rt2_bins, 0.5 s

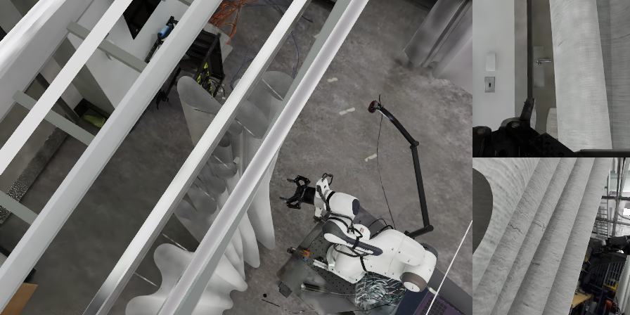R 417 27 576, 84 30 -46, -33 95 2, 87. Camera 248 540 2854, 18 -20 -96, -75 -66 0

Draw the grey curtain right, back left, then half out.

0 131 132 135 130 119 132 0
